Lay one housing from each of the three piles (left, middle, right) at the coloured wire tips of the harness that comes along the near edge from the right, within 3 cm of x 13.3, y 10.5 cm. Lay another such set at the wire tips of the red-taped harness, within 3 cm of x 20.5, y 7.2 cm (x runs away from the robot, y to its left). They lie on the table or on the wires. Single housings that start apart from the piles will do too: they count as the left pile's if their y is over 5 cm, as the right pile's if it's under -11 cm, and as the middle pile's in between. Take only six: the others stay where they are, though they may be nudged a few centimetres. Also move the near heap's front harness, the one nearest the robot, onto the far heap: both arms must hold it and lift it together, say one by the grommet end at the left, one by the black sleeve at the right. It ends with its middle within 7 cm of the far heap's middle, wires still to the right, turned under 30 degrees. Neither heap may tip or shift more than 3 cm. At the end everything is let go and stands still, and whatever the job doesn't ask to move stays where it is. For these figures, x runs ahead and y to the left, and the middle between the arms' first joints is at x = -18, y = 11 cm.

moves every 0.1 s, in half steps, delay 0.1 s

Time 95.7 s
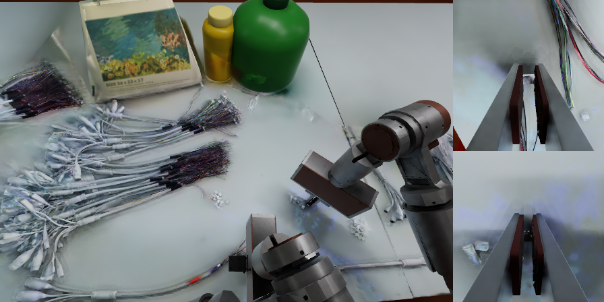C560 R564644296500600500579500438005e609601237 L523642257499600500502500600012e464602216

R500500500500500500504 L500504498500500500508
Re510498505
Re510500505
hold
hold
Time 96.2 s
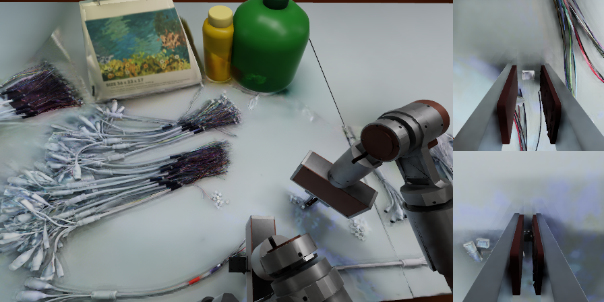C560 R564644296499600500579500439005e609601237 L523643257499600500502500600016e464603215

hold
hold
R500478500 L496476502
R498458498 L492452503
R478450478500488500500 L457448515502494500500
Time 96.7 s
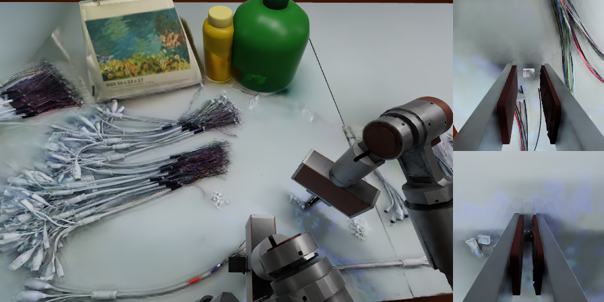C560 R563639295500600500580500440005e608600238 L521637257500600500502500600016e462603216

R459450457500478500500 L424454526504490500500
R439472435500454500500 L401474533504486502500e467516491
R424494420500432500500 L387492536504482502500e457522483
R420500414500428500500 L383498535504480500504
R422500414500428500500 L383498537506480500500
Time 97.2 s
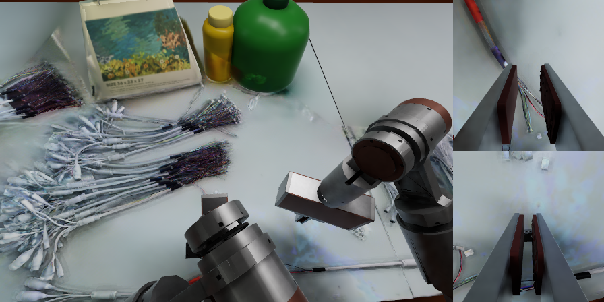C560 R545633276500600500599500489005e601599237 L493631266499600504487496599019e451605217

R422500414500428500500 L383498537504480502500
R420500414500428500500 L383498535504482502500
R424504418500444500500e470492496 L385498537506482500500
R428508420500462500500e466492493 L385498537504480500500e448506494
R452530446500480500500 L383496535504480502500e454502495
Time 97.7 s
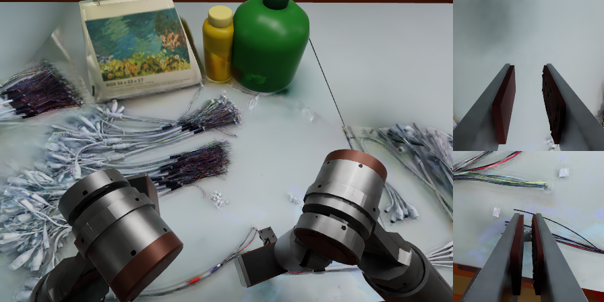C560 R525635254500600500592500540005e595600233 L462631276496600507470492595020e433607217

R474550472 L383496535504480500500
R491542489 L393500534504488500500
R498526496 L403500531502492500500
R500514498500500500514 L432510521
R502506500500500500510e511496515 L459520513
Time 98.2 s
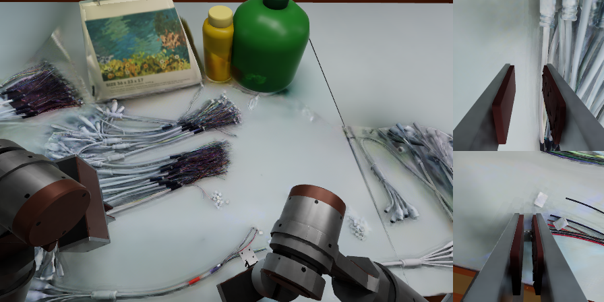C560 R523642251499600500591501541013e593601231 L439631284496599510461489592020e422607217

Re509494517 L484512505e501504492
L496502500e510504497
hold
hold
hold
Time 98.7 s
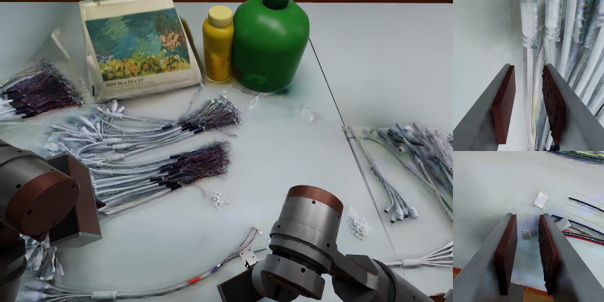C560 R523643252499600500591501541015e594600233 L436632284496599510461489592020e420607216

R504474502
R508448507
R533452539500478500509
R561466569500458500509
R578482586500454500515
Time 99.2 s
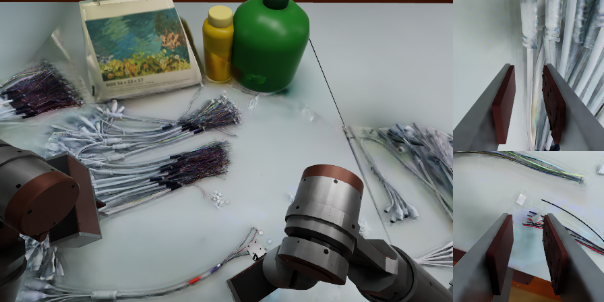C560 R532634261500600499580501560028e602596242 L436632284496599510461489592020e420607216

R585496595500454500512
R589500597500454500500
R589500595500452500500
R583502591502460500500
R576504582502468500500
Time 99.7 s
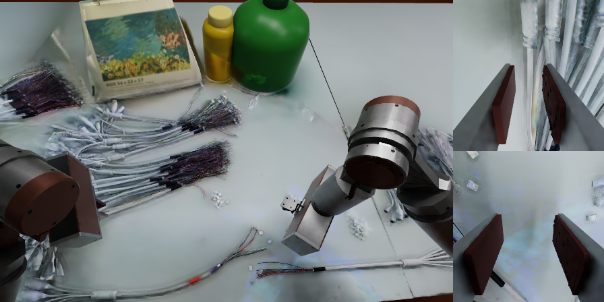C560 R552633284499600500550501587036e619591253 L436632284496599510461489592020e420607216

R550518554500484500500
R526530530e509516487
R511520511e495516484
R502506500
hold
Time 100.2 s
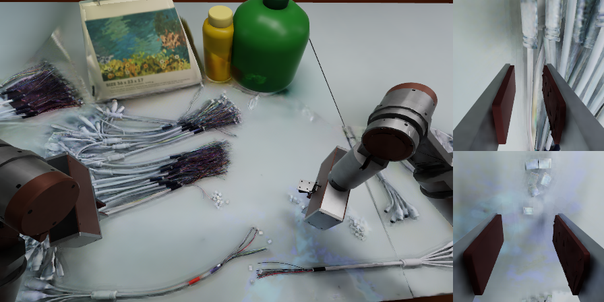C560 R561638292500600499544501590036e627590254 L436632284496599510461489592020e420607216

hold
R498512500500500500494
R498524500500500500494
R498526500500500500490
R498524500500498500491
R500518500
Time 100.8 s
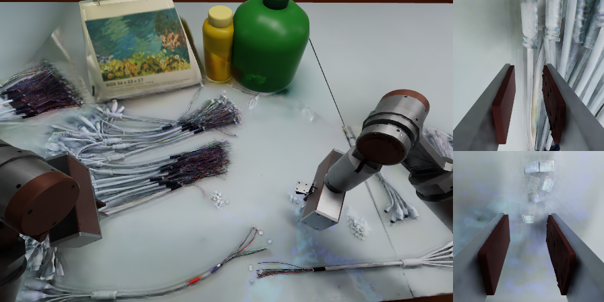C560 R560643292499600500544501590023e627592253 L436632284496599510461489592020e420607216

R500512500e489514485
R500506500500500500494e487512485
R498502498500502500494
R498500498500500500489
R500500498500500500490
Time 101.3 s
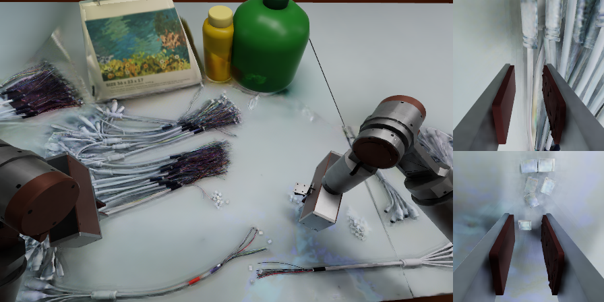C560 R560644293499600500544500590013e626593251 L436632284496599510461489592020e420607216

R500500500500500500493
R500502500500500500494
R500502500500500500495
R500500500500500500495
R498478498498500500495 L500510500
R500456498498500500504 L498520500
